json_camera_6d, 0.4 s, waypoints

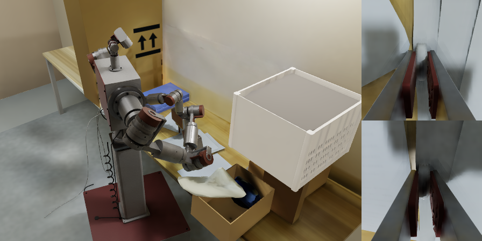R 89 212 1948, 19 87 45, -49 -31 82, 8. L 2 79 2168, 6 80 59, 50 49 -72, 8. Camera 1308, 0 -83 -56
{"right": {"position": [0.089, 0.212, 1.948], "rotation": [-0.853, 0.372, -0.366, -0.486, -0.312, 0.816], "gripper": 0.008}, "left": {"position": [0.002, 0.079, 2.168], "rotation": [0.865, -0.336, 0.372, 0.498, 0.489, -0.716], "gripper": 0.008}}

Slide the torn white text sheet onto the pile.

{"right": {"position": [0.052, 0.221, 1.955], "rotation": [-0.853, 0.369, -0.369, -0.481, -0.284, 0.829], "gripper": 0.000}, "left": {"position": [0.002, 0.077, 2.169], "rotation": [0.863, -0.339, 0.376, 0.503, 0.493, -0.710], "gripper": 0.000}}
